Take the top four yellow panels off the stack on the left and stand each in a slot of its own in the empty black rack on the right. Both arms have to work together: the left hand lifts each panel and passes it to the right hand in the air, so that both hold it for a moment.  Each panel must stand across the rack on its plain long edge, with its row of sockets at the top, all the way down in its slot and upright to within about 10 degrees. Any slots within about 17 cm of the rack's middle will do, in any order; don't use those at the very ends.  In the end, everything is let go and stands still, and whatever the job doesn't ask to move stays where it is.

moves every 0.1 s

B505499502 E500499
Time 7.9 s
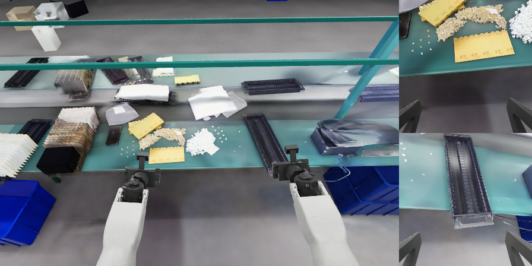C549 R586679360511559580598483499089e576652208 L437686356493563577599514498090e445652206 E500549

L503498501 B510499503
L503499501 B515498503
L502499501 B518497503
L501498501 B519497502
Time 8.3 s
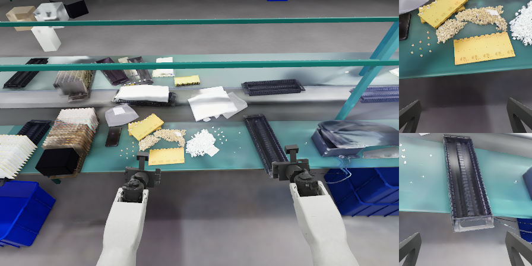C549 R590680365511559580598483499089e580654213 L441687362493563577599514498090e448654211 E500549

L502498501 B520497503
B520497504
B520497504
B520496504
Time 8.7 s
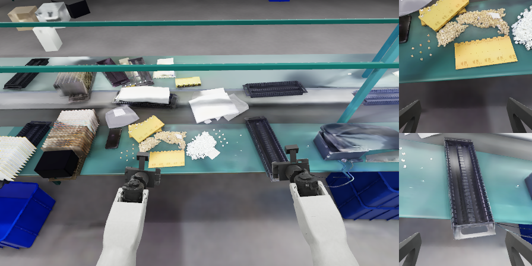C550 R592680363510559580598483501089e585654211 L443687357492563577599514499090e453654207 E500549

B520496503
B520496503
B520497503
B520497504
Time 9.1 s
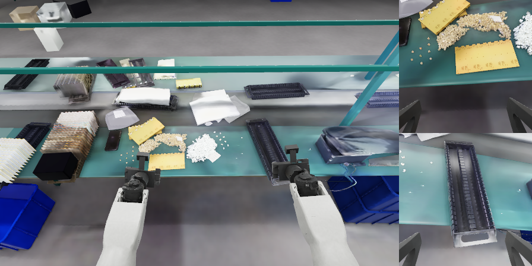C549 R589682366510559580598483500089e580655214 L440689361492563577599514498090e448655211 E500549

B520497504
B520497503
B520496503
B519496503
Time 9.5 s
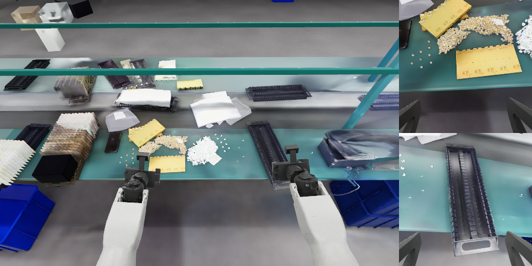C549 R591682369510559580598483500089e583655217 L442689365492563577599514499090e451655214 E500549

B519496504
B519497504
B520497504
B520497503
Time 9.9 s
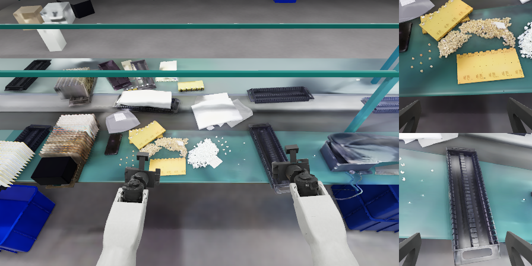C550 R592681364510559580598483501089e585654212 L443688359492563577599514499090e453654208 E500549

B520497503
B520496503
B520496504
B520496504
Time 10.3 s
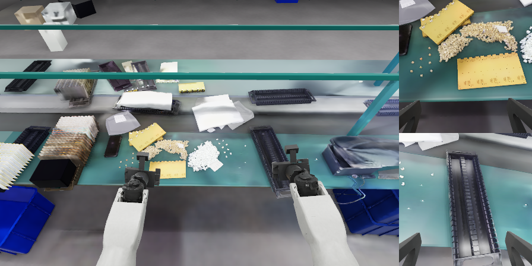C549 R589679367510559580598483501089e582652215 L440686360492563577599514500090e450652210 E500549

B520497504
B520497503
B520497503
B520497503
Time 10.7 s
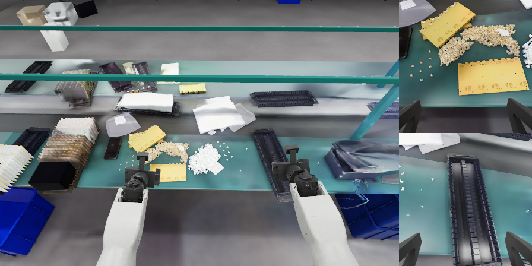C549 R590679367510559580598483500089e582652215 L441686362492563577599514499090e450652211 E500549

B520496503
B519496504
B519496504
B519496504
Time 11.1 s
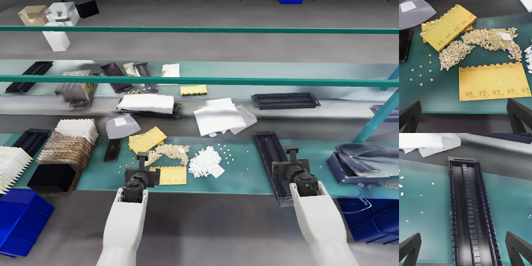C549 R592680365510559580598483501089e584653213 L443686360492563577599514499090e452653209 E500549

B520497504
B520497503
B520497503
B520497503
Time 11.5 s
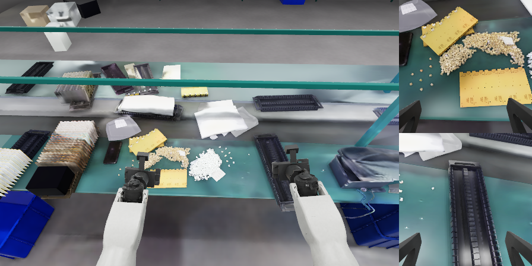C549 R590678360510559580598483500089e581651208 L441685356492563577599514499090e450652205 E500549

B520496503
B520496504
B520496504
B520497504
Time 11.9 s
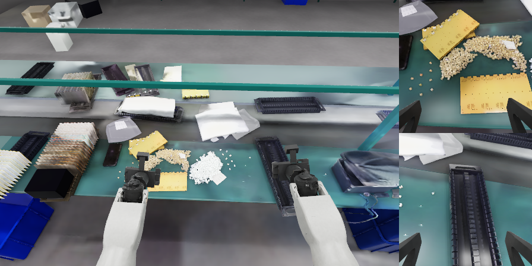C549 R593681360510559580598483500089e585654208 L444688355492563577599514499090e453655204 E500549

B520497503
B520497503
B520497503
B519496503
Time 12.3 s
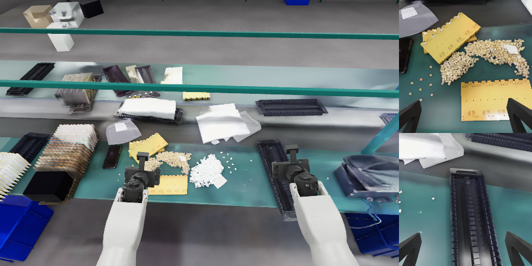C548 R590677365510559580598483500089e582650213 L441684359492563577599514499090e451650209 E500549

B519496504
B519496504
B520497504
B520497503
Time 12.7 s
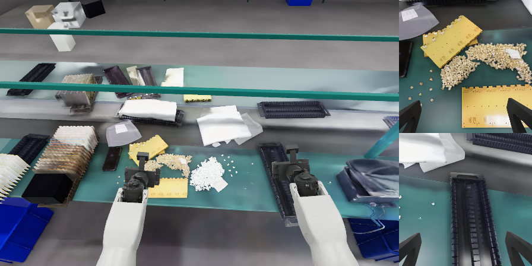C549 R590678363511559580598483500089e581651211 L441685359493563577599514498090e449651209 E500549

B520497503
B520497503
B520496504
B520496504
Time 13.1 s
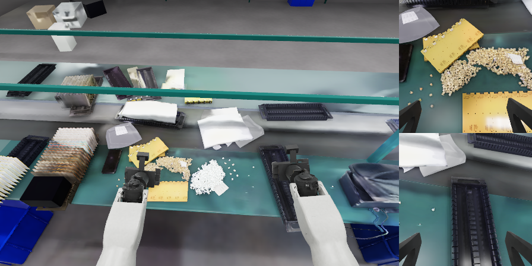C549 R584678365511559580598483500089e575651213 L436685361493563577599514498090e443651210 E500549

B520496503
B520496503
B519497504
B519497504
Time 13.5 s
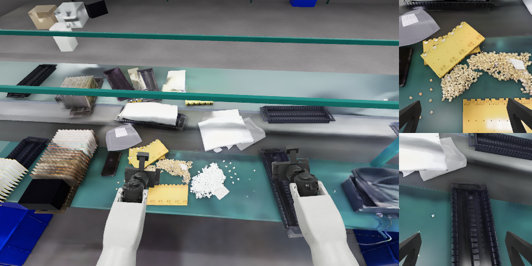C549 R592685362511559580598483500089e583659210 L443692358493563577599514498090e451659208 E500549

B519497504
B520497504
B520496503
B520496503
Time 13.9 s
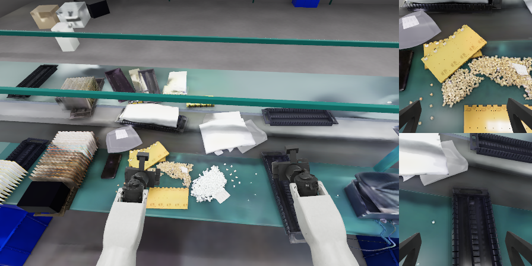C549 R586679368510559580598483501089e579652216 L437686362492563577599514499090e447653212 E500549

B520496503
B520496503
B520497504
B520497504
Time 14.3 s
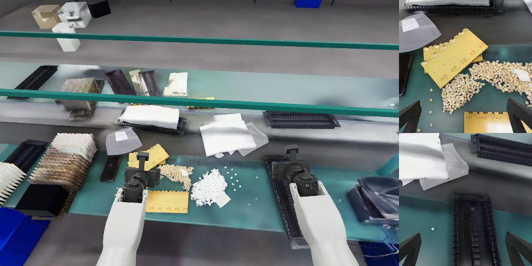C549 R590680367510559580598483501089e582654215 L441687362492563577599514499090e451654211 E500549

B520497503
B520497503
B519497503
B519496504
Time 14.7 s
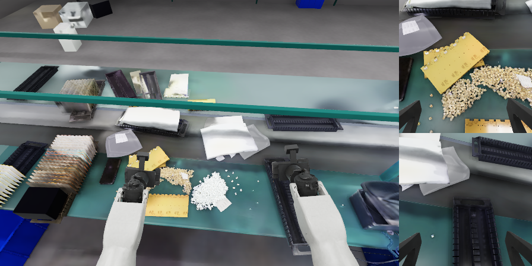C549 R590683361511559580598483500089e581656209 L441690357493563577599514498090e449656206 E500549

B519496504
B520496504
B520496503
B520497503
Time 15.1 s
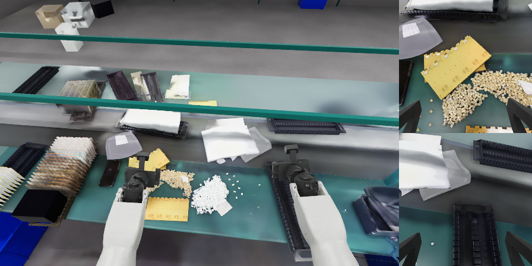C549 R592679367509559580598483501089e585652215 L443686361491563577599514500090e454652210 E500549

B520497503
B520497503
B520497504
B520497504
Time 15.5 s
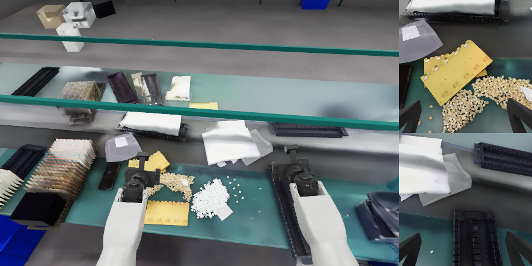C549 R588677362510559580598483501089e580650209 L439684356492563577599514499090e449650206 E500549

B519497504
B519497504
B519497503
B520497503
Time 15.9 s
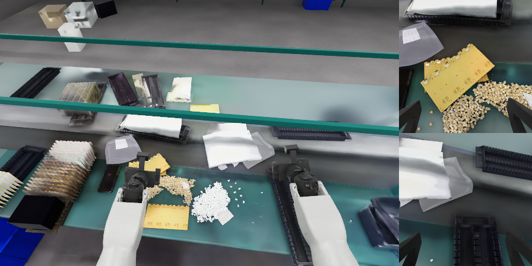C549 R587678362511559580598483500089e578652210 L438685358493563577599514498090e447652207 E500549

B520497503
B520497503
B520497504
B520497504
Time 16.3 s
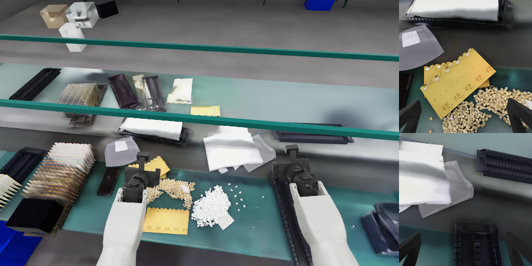C549 R593680364511559580598483500089e584654212 L444687359492563577599514498090e452654209 E500549

B520497504
B520497504
B520497503
B520497503
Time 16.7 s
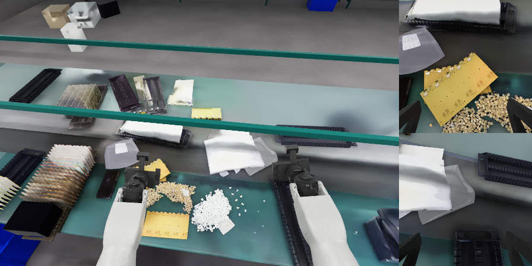C550 R590681362511559580598483499089e580654210 L441688358493563577599514498090e448654208 E500549

B520497503
B520497503
B520497504
B519498504
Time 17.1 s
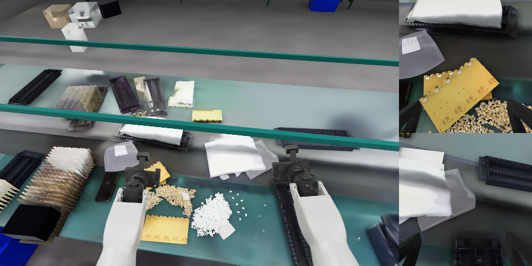C549 R586681361511559580598483500089e577654209 L437688357493563577599514498090e445654206 E500549

B519498504
B519498504
B520498503
B520498503
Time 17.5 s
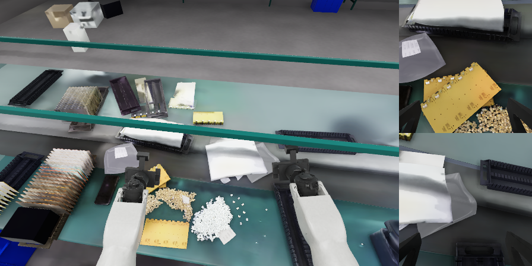C548 R591678369509559580598483501089e584651217 L442685362491563577599514500090e452652212 E500549

B520498503
B520498503
B520498504
B520498504
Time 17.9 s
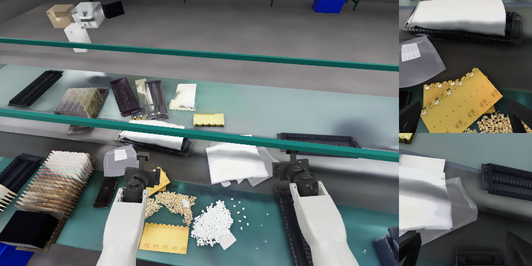C549 R587681367510559580598483500089e578654215 L438688362492563577599514499090e447654211 E500549

B520498504
B520498503
B520498503
B520498503
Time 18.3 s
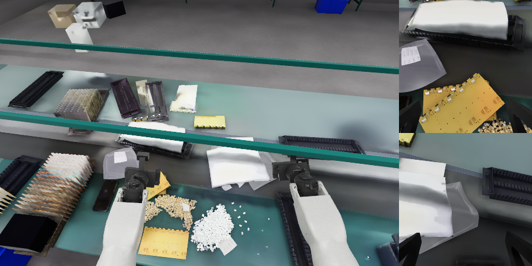C549 R589677364511559580598483500089e580650212 L440684359493563577599514498090e448650209 E500549

B520498504
B515499503
B510499501
B506500500
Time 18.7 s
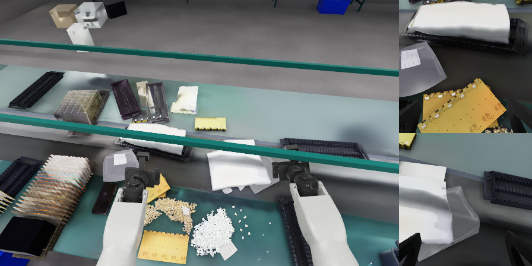C550 R586684361510559580598483500089e578657209 L437691356492563577599514499090e446658206 E500549

hold
hold
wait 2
R498501497500496500500 L499504500498502501500
R495502494499492501500 L498506501496504502500
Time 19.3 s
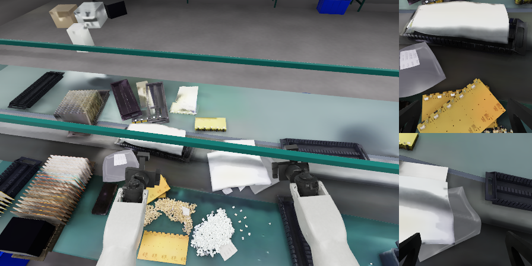C550 R585684361507560580599484503089e580657209 L438692356494564576599514497090e445657206 E500549

R494502489498486501494 L496511500492507504491
R494505484498482500494 L491512502490509506491
R493506480498479500491 L488513504489511508488
R494507478497477500495 L487513505488512508494
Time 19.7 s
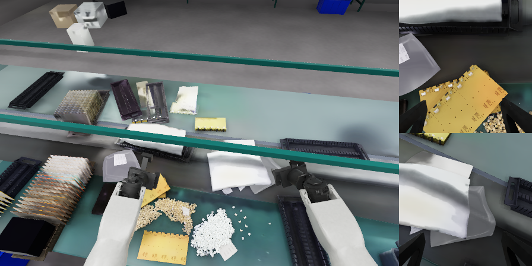C550 R580686355485562577595487530080e595654205 L438699355499575566596518481075e433655211 E500549

R492507478497476500492 L486514504488512508489
R492506479498475500495 L485514505488512508493
R492505479498476500491 L484514505488512509489
R493506479498476500494 L485514505488512509493
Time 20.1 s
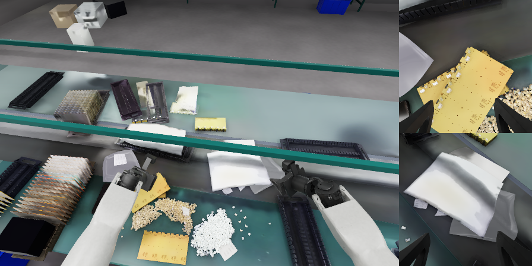C550 R574687346458563565578489561069e613647204 L435707355503586551589521460061e418650221 E500549

R493508479497476500492 L484512506488512508489
R492507480497476500495 L484512506488512508493
R492504483498477500491 L482511507488511509489
R493501485499477501494 L483511508488511509493
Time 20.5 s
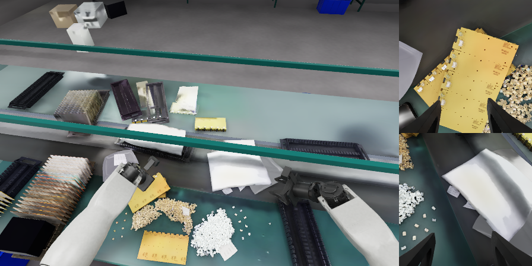C550 R568691336438565544553494585058e624640207 L433714354502594533578519441046e408642233 E500549

R492502484498476501492 L484511508488512508489
R492505483498476501495 L485510509489512508493
R493503486499479501493 L485507510491510507491
R494501490499483501500 L487505510492508506495
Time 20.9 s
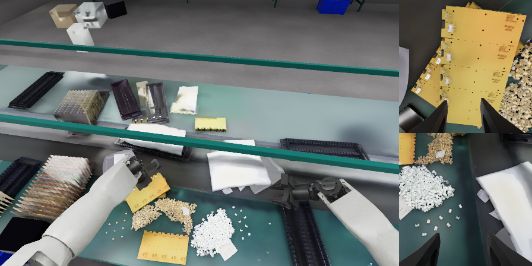C550 R564693328426564519524498597048e629637214 L429721355497599516566514426033e403635245 E500549

R496501492499487500500 L491504508494507504494
R496501494499489500500 L493503507495506504500e506496516
R498501496500492500500 L494502505497504503500e507499510
R499501497500494500500 L497503503497502502500
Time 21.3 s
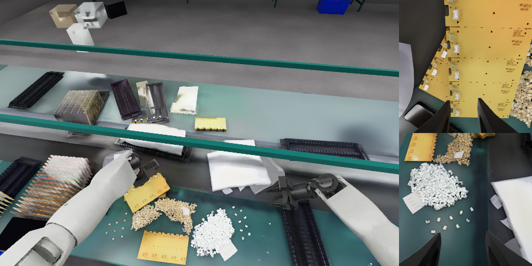C550 R561694326423563508510500600047e630636218 L424722356492599510560513421029e404633251 E500549

R500501498500496500500 L503502501
R500501499 L503500503
L501500502
hold
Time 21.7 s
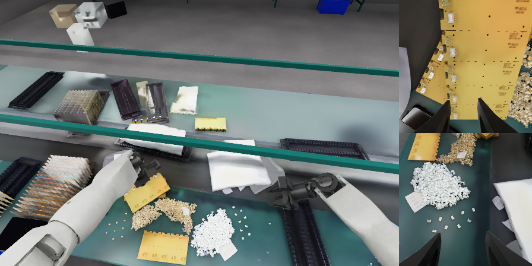C550 R561694325423563506507500600047e630636219 L425723356492599508559511420029e405633252 E500549

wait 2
L499502502
L498505503500501500500
L498506503
L499506504
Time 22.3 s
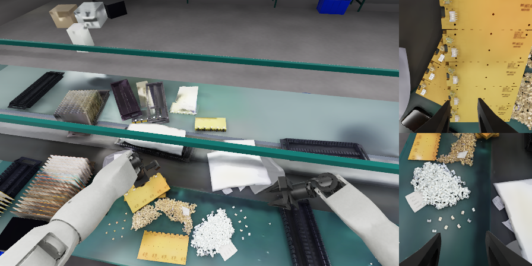C550 R561694325423563506507500600047e630636219 L424725357493599508559511420029e406633253 E500549

L500506504501500499500
L500507503
L499507502
L497506502501500500500
